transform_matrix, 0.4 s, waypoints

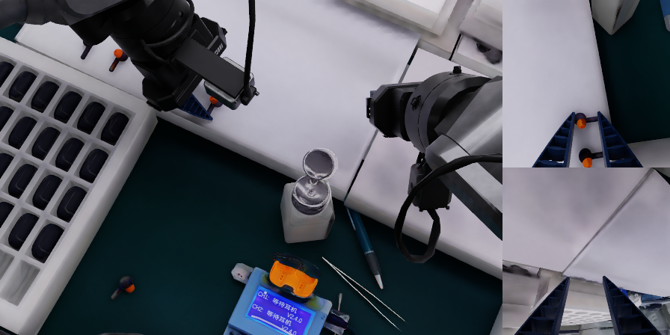R 542 -30 114, 44 29 -85, -52 86 3, 44. L 454 183 57, 2 -42 -91, -98 16 -9, 29. Camera 146 -20 861, 29 14 -95, 43 -90 0
right matrix: -0.736 -0.516 0.438 0.542 -0.427 0.856 0.291 -0.030 -0.525 0.027 -0.851 0.114; gripper: 0.044
left matrix: -0.180 -0.984 0.016 0.454 -0.894 0.157 -0.420 0.183 0.410 -0.090 -0.908 0.057; gripper: 0.029

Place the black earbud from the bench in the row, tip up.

right matrix: -0.737 -0.516 0.437 0.542 -0.428 0.856 0.290 -0.030 -0.524 0.026 -0.852 0.114; gripper: 0.045
left matrix: -0.171 -0.985 0.012 0.453 -0.898 0.151 -0.414 0.184 0.406 -0.081 -0.910 0.060; gripper: 0.021
